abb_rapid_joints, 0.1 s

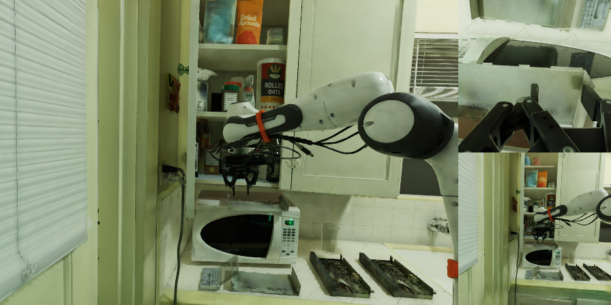R joints 2 14 13 -86 -16 109 37, 674 103 342, 19 -17 -97, 35 93 -9, 52. Camera -94 486 553, 92 -39 -6, -39 -92 4
MoveAbsJ [1.9,14.2,12.8,-86.3,-16.3,109.1,37.5], vmax, fine, tool0;
g_MoveTo 51.6;

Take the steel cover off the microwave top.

MoveAbsJ [4.7,22.4,12.7,-73.3,-18.6,102.5,39.8], vmax, fine, tool0;
g_MoveTo 51.4;
